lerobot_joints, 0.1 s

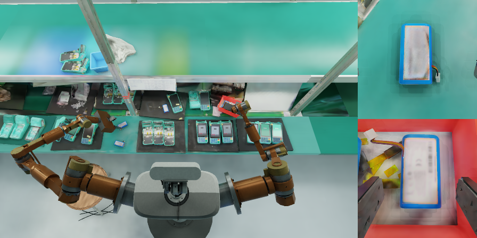R joints 130 -73 -101 -89 8 98 50, 605 -402 75, 51 -26 -82, -45 -89 0, 46. L joints 62 34 -42 -99 -81 39 24, 489 451 61, 29 -49 -82, -86 -52 0, 76. Camera -137 -21 1327, 46 2 -89, 1 -100 -1
{"right_j1.pos": 130.1, "right_j2.pos": -72.7, "right_j3.pos": -101.2, "right_j4.pos": -89.0, "right_j5.pos": 8.5, "right_j6.pos": 97.9, "right_j7.pos": 49.6, "right_grip.pos": 55, "left_j1.pos": 62.0, "left_j2.pos": 33.8, "left_j3.pos": -41.7, "left_j4.pos": -99.2, "left_j5.pos": -81.2, "left_j6.pos": 39.3, "left_j7.pos": 23.6, "left_grip.pos": 90}

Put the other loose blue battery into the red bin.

{"right_j1.pos": 131.1, "right_j2.pos": -72.3, "right_j3.pos": -100.8, "right_j4.pos": -89.9, "right_j5.pos": 8.8, "right_j6.pos": 99.8, "right_j7.pos": 48.9, "right_grip.pos": 54, "left_j1.pos": 62.0, "left_j2.pos": 33.8, "left_j3.pos": -41.7, "left_j4.pos": -99.2, "left_j5.pos": -81.2, "left_j6.pos": 39.3, "left_j7.pos": 23.6, "left_grip.pos": 90}
